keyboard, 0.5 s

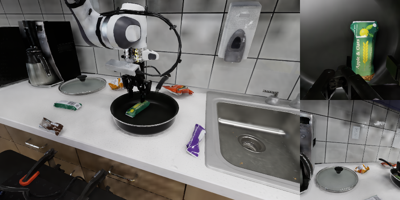R -55 296 569, 0 100 1, -83 0 56, 60. Camera 362, 0 47 88, 100 -1 0

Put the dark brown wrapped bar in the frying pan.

> a52 r20 s23 q18 x1
